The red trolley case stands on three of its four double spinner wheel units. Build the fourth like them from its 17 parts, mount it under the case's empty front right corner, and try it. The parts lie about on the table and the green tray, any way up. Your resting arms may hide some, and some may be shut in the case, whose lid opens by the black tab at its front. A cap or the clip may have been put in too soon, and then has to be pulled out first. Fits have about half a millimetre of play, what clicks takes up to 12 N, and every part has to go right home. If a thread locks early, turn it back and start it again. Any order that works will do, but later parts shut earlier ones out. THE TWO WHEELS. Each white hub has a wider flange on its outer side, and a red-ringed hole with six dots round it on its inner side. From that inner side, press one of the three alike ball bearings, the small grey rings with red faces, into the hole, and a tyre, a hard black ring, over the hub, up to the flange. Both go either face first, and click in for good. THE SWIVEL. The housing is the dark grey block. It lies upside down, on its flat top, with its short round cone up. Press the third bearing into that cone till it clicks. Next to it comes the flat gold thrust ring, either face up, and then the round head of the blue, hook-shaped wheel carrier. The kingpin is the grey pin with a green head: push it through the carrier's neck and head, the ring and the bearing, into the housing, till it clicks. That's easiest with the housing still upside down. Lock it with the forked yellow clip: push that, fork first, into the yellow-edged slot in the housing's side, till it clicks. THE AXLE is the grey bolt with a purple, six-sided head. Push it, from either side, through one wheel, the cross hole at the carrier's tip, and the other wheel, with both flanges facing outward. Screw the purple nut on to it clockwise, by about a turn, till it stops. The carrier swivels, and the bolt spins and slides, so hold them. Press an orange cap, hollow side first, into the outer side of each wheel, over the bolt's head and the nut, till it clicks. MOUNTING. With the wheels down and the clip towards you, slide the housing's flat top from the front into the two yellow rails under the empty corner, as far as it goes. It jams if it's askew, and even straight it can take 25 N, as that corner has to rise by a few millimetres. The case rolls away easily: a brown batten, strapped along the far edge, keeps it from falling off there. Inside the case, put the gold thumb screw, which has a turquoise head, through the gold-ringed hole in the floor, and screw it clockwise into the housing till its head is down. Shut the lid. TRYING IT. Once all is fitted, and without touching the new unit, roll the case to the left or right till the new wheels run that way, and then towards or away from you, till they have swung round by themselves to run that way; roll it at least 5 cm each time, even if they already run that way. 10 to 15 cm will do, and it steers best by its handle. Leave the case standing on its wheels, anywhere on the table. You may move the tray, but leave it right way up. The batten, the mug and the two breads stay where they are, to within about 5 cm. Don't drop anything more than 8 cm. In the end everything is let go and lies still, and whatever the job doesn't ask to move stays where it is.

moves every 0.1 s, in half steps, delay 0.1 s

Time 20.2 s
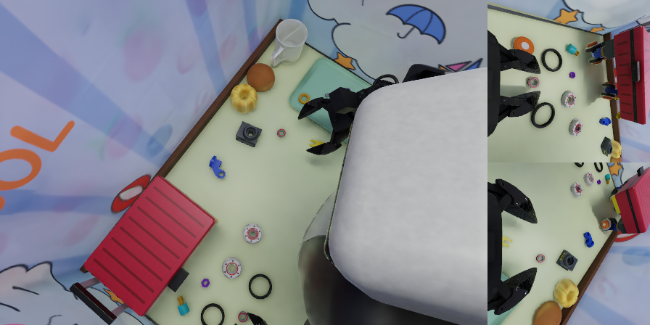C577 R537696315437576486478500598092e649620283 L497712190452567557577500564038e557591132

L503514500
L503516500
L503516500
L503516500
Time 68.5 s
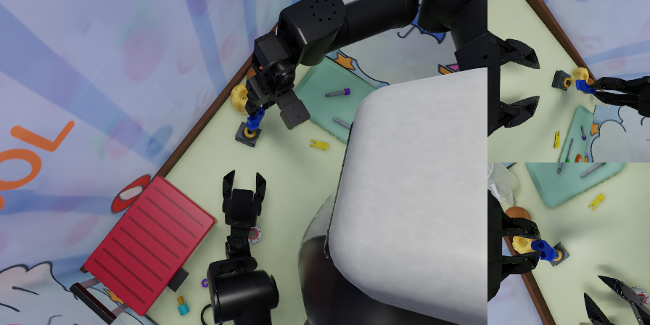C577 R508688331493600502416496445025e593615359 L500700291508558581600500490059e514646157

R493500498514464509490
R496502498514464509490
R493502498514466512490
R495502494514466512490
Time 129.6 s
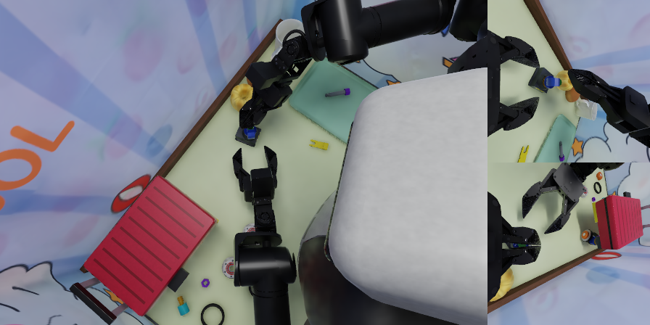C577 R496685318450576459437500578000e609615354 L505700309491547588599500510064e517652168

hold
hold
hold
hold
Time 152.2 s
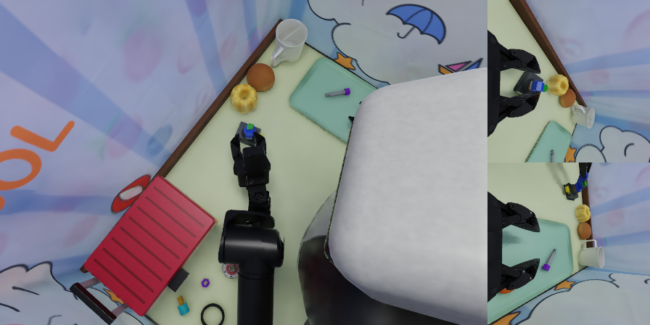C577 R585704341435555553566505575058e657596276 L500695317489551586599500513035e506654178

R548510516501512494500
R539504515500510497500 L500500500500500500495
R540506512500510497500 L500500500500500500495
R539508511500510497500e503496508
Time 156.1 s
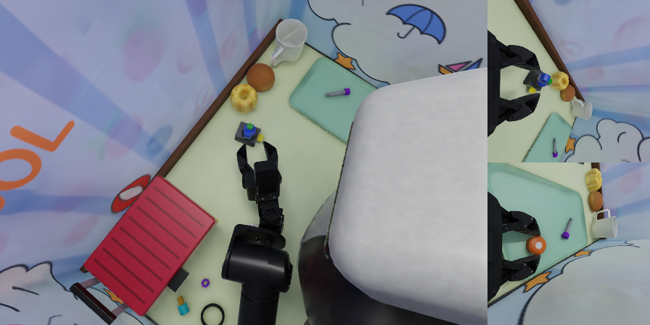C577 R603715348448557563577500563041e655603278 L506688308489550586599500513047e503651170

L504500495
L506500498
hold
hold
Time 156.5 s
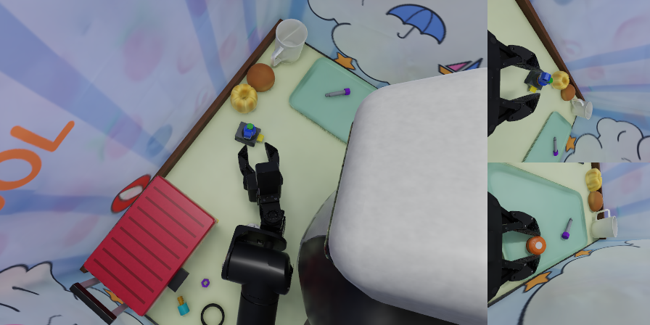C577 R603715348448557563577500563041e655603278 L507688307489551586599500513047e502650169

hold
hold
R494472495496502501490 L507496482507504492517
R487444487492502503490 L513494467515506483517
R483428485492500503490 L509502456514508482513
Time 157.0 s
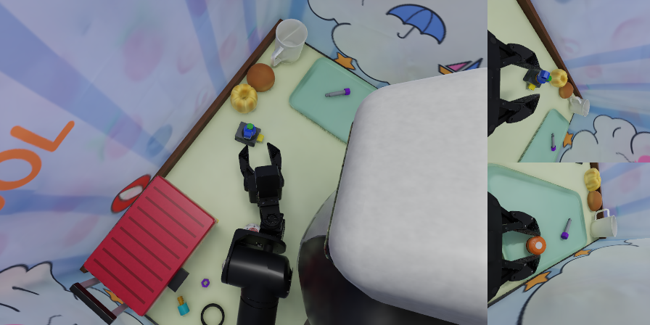C577 R602712347448558563578502563041e656599279 L508686306493547588599495511055e501649166

R471452472483502508490 L513506447514510479505
R453470458473504513490 L513502445517510477500
R460484465479504511490e503470500 L509508456511506484500
R459486463477504510490e500474497 L509508456511506484500
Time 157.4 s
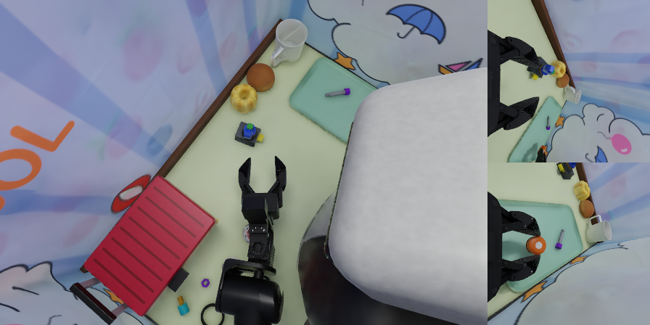C577 R595703340445563555579517559041e659587281 L512686296506535593598479502063e499640152

R454484460473506513490 L516496452519510478500
R458482469481502512490 L507510457511506484500
R462486466480504510490 L507510457511506484500
R453486455471506512490 L515494453519510478500
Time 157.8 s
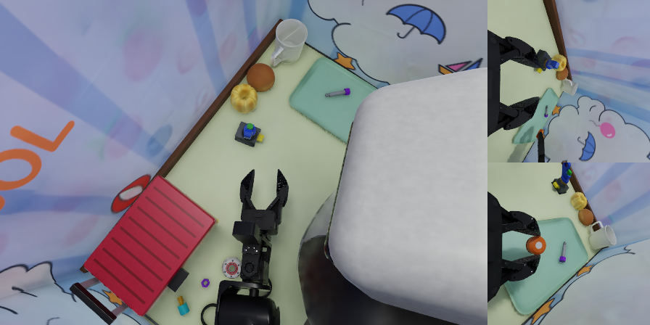C577 R589701334443567548579530553041e659583282 L514684289514523596594467494063e499636147

R458484464479502511490 L508508458511508484500
R459484466479502511490 L508508458511506484500
R453484458473506513490 L513494455519510478500
R457484467480504510490e500492500 L511508461512508483500
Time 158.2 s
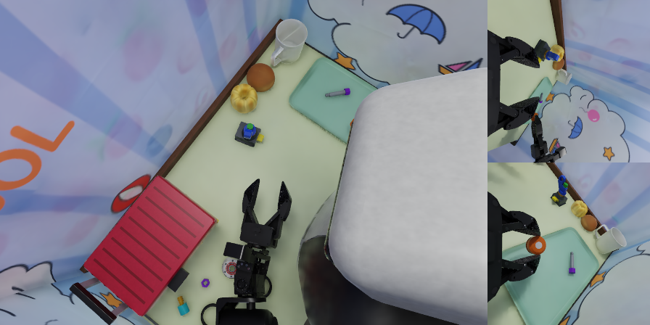C577 R579699325438570536578547541041e659579286 L518682280525506597587454481063e501633144

R459486466480504510490e500494497 L510506460512506483500e520502497
R452482461474506512490 L515494453517508477500
R458484469480502510490 L509504463512506483500
R460484468479502511490 L509502466512506483500
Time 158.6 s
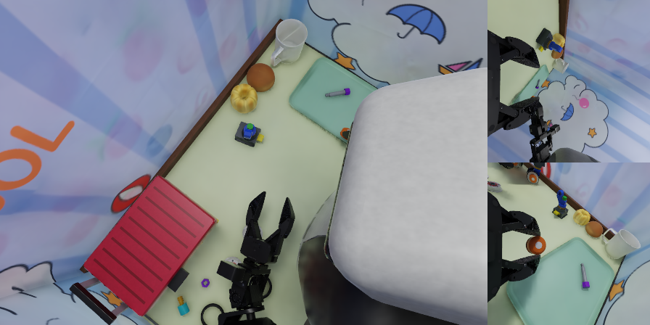C577 R571696318435571527576558530041e659578288 L520682272530493595579447471063e504634144

R453484458473506513490 L516494455519510478500
R458484469481504512490e500506500 L513502465512506483500
R457484467480504513490e500510497 L505506486502502493500
R451482462473506513490
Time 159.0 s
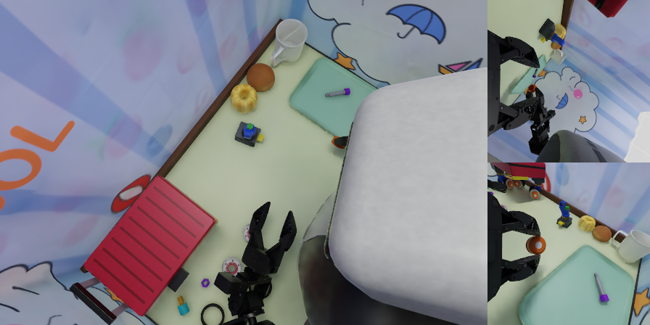C577 R564694310430569518572568517041e660579290 L522681266533482593572441463063e506635145

R458484472480504510490
R458484469481504512490
R452484456473506513490
R457484467479504511490
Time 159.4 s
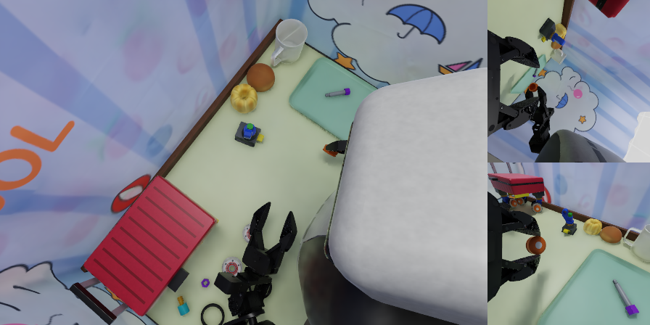C577 R556691302425566508566575500041e660582291 L522681265533482593572441463063e506635145

R457484467481504512490
R450482458474506515490
R459484466479504511490
R458484469479504511490e498528491
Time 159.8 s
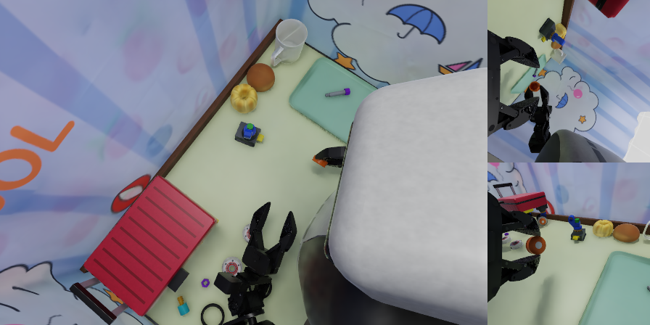C577 R548689296421561501560579487041e659586292 L522681265533482593572441463063e506635145

R450482458473504513490e496538485
R459486473481504512490
R459486473481506512490
R451484459473508513490
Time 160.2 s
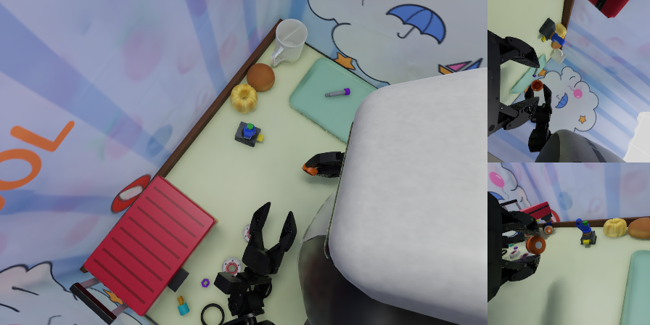C577 R540686289416554494554580472041e659592291 L522681265533482593572441463063e506635145

R460484468479504511490
R462486471481504512490
R460486468479504511490
R460486468479504511490
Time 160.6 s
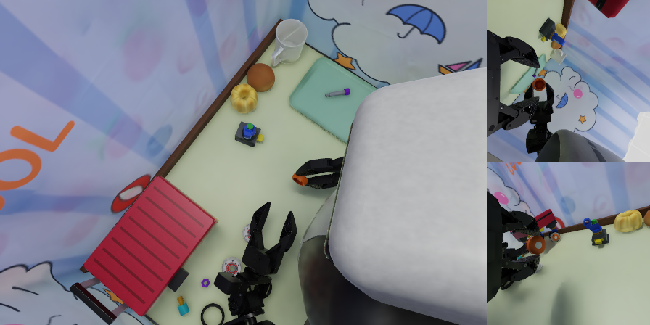C577 R532683281412546489546577456041e658599290 L522681265533482593572441463063e506635145

R475492484489502506490
R480492487491502504490
R479490486489504506490
R478492484490504507490
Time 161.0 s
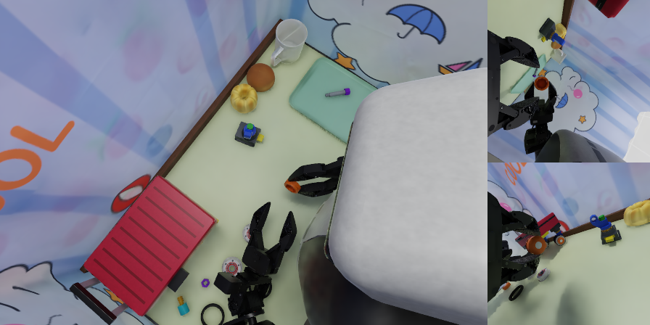C577 R528682277410542487542575449041e656603288 L522681265533482593572441463063e506635145

R482494486492502506490
R486494491494502505490
R487494493495502504490
R488494494495502504490
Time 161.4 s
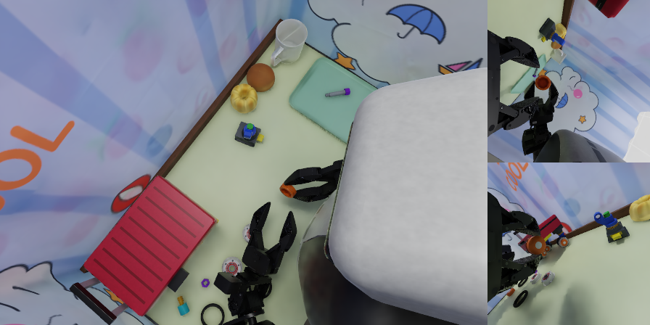C577 R525681275409539486539573445041e655606287 L522681265533482593572441463063e506635145

R488494494495500504490
R490494493495500504490
R491494494495502504490
R493496498
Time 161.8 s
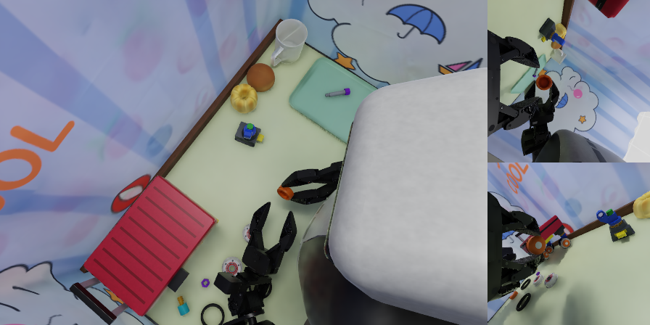C577 R524680273408537485538572442041e655608287 L522681265533482593572441463063e506635145

R496498501
hold
hold
R497496500
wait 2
L504498515
L508494527
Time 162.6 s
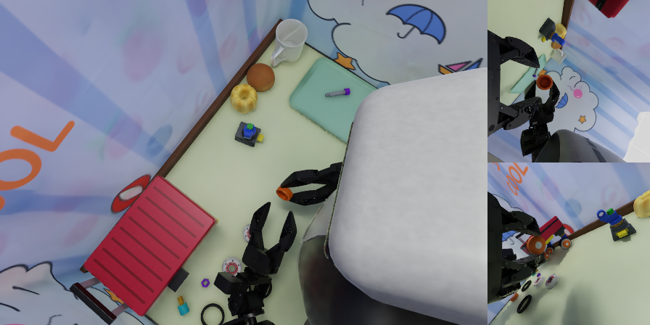C577 R523680273408536486537572441041e655608286 L522681266533482593572441463063e506635145

L509492526
L510494520
L510496520500502500500
L509494518
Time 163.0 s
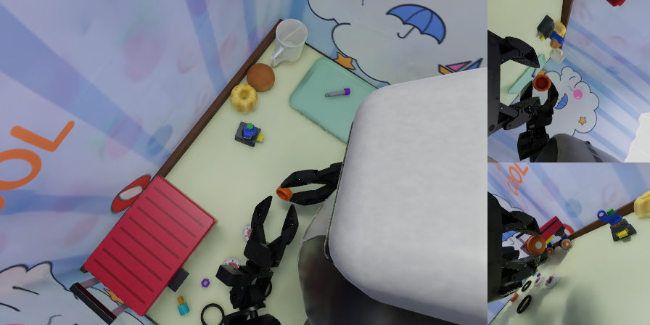C577 R523680273408536486537572441041e655608286 L524680271534482593571441463063e506637146

L504494515
L505496514
L508496514
L509496516
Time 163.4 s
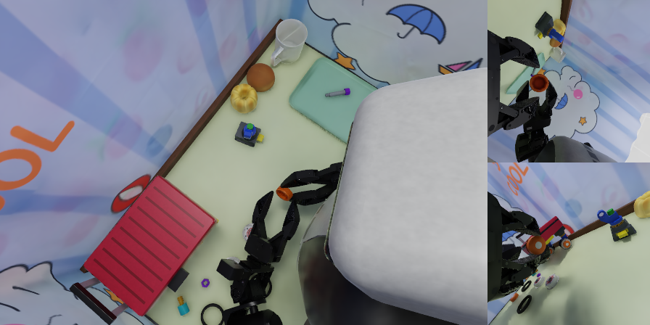C577 R523680273408536486537572441041e655608286 L525679273534482592571441462063e506638147

L507498512
L503498508502500499464
L502500503500500500464
L503502500500500500472
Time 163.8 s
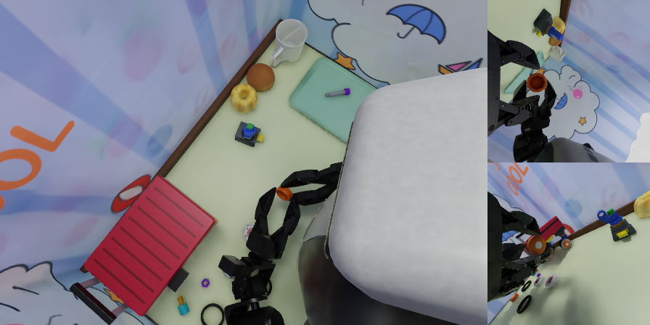C577 R523680273408536486537572441041e655608286 L525679275534482592571441462049e507639148

L502500499500500500487
L502500499500500500487
L503502500500500500487
L503502500
L500500500
L500500500
hold
R500500500500500500520
R500500500500500500520
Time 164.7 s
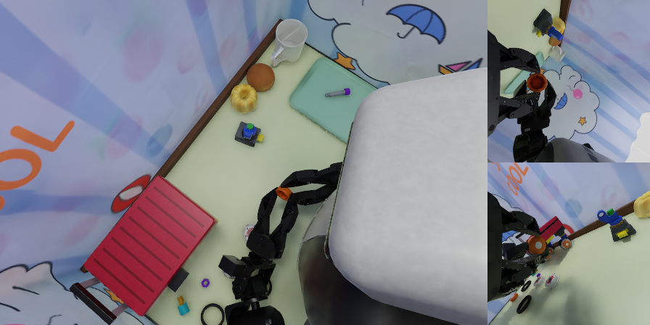C577 R523680273408536486537572441043e655608286 L525679275534482592571441462041e507639148

R500500500500500500517
R500502503500500500507
hold
hold
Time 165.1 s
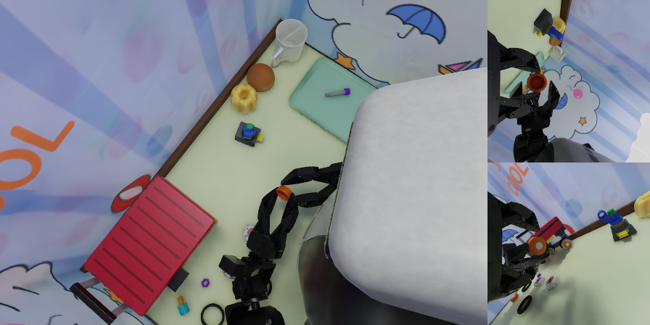C577 R523680273408536486537572441060e655607286 L525679275534482592571441462041e507639148

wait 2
R529494508 L488500494498498501490
R556486517 L477502490497496502490
R572484518 L467504487494494502490
R550490512 L478502491496496501490
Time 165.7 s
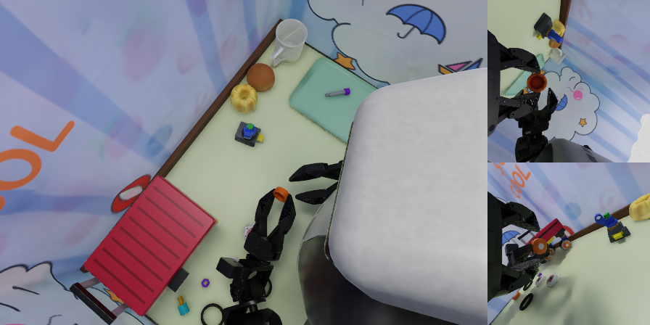C577 R531677276407535486536572441060e657602292 L522679273532484593573441465041e506638147

R529502515503486500473 L478520517489490506490
R518506524506474505473 L473540541483482508490
R513510530510476507479 L476532541485484507490
R505512529510476507493 L476534541485484507490
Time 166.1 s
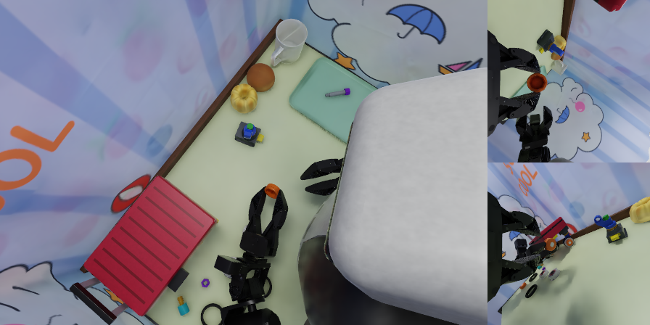C577 R536678280409533475542575449035e657598303 L517685278524495597578441478041e506638148

R501514527509472508500 L470540546482482509490
R497514525508478507500 L476530538485486507490
R498516527509476508500 L478524530482488509490
R498514527510468510500 L476532528473488513490
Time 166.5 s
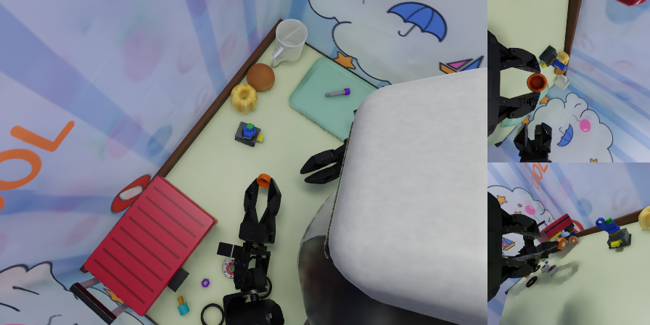C577 R537680283413530460546580460034e651602318 L512694286513510599583444495041e507640150

R495520539513464510500 L477526525470490513490
R495518539511464511500 L479522521468490514490
R496522538513464510500e444530568 L479518516469492516490e494502505
R498522537513464510500e445530557 L484516515471494515490e496506511
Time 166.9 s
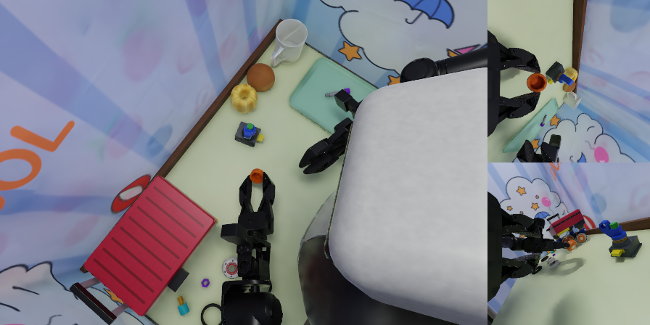C577 R537684290424528441548585479034e642607332 L508701289503535594588455514041e504640151

R496520541513464510500 L480514513468494514490
R497520542516464508500 L483512513468496514490
R498518544516466508500 L484508515470496513490
R500518543516466508500 L485510514470494513490
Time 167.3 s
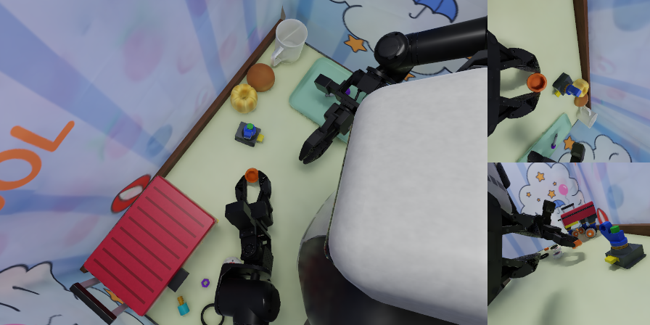C577 R538687296439529427546589497034e632612341 L504706290496555584591467526041e503643155

R502518546518468507500 L487510515470494513490
R501516547519468505500 L488510514470496513490
R506516548522468503500 L487510515470496513490
R508514547522470503500 L485510517470496513490e527542588
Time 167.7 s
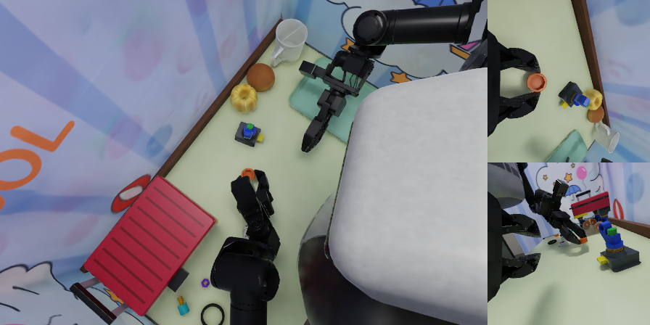C577 R541692305459540418541588522034e622616347 L501710291485574565592487536041e504650168

R515514546524472502500 L485518517471496512490e533536588
R520514545527472499500 L487526515473494511490
R525512546529474498500e482462532 L493532510484496505490
R526512548530476497500e486456531 L500530510
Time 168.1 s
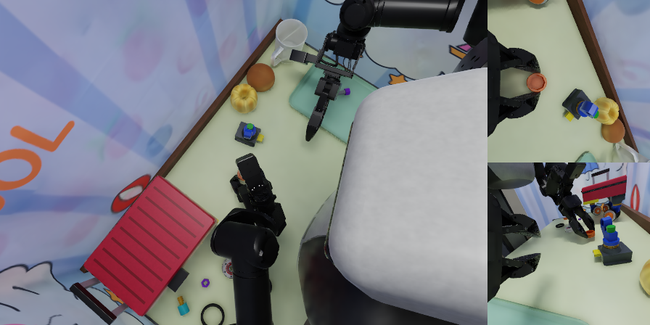C577 R545695315475555420534582546034e616614351 L499715293478583551592500540041e508655181

R536514548531474494500 L500522500
R534512544531474494500 L500508497
R530512545530476497500
R532514546530476497500
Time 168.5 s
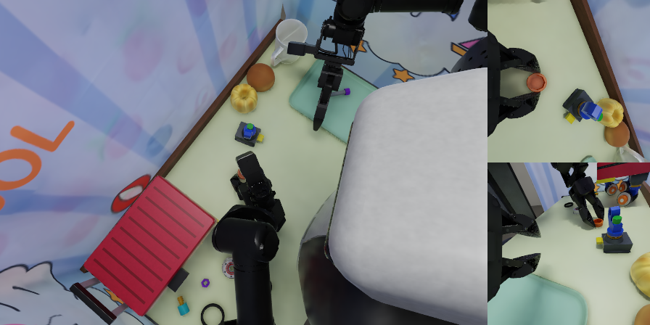C577 R552698325491573432527568568034e614608355 L498718293478584550592500540041e508656182

R535514546531476494500e495468514
R534512544529476495500e495468514
R532512546530474497500
R534514544531474494500 Le489498496
